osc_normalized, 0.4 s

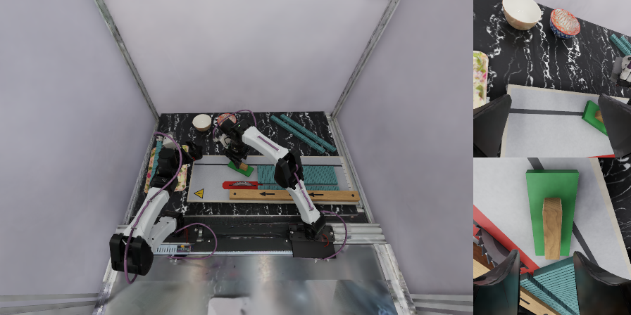R 315 21 119, 8 15 -99, 87 -49 -1, 58. L 315 250 221, 96 -13 -24, -2 -90 43, 100. Camera -219 7 979, 54 3 -84, 3 -100 -2

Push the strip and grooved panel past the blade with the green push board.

[-0.033, -0.047, -0.150, -0.036, 0.031, -0.022, 0.08, 0.000, 0.000, 0.000, 0.000, 0.000, 0.000, -0.99]
